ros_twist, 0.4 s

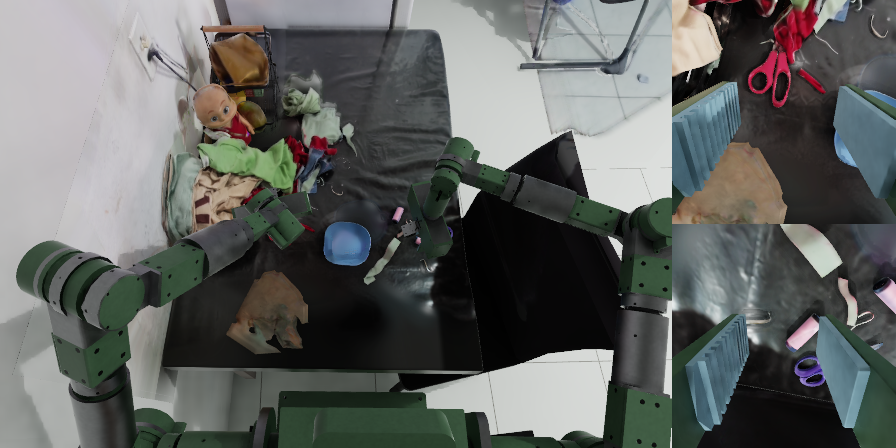R 476 -144 116, 1 0 -100, 97 25 1, 40. L 502 191 182, 36 1 -93, 24 -97 8, 53. Camera 48 49 1105, 43 1 -90, 2 -100 0

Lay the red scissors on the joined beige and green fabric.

right_twist: {linear: {x: -0.004, y: -0.095, z: 0.023}, angular: {x: 0.00, y: 0.00, z: 0.02}}
right_gripper: {position: 0.041}
left_twist: {linear: {x: 0.005, y: -0.015, z: -0.244}, angular: {x: 0.14, y: 0.54, z: -0.16}}
left_gripper: {position: 0.040}
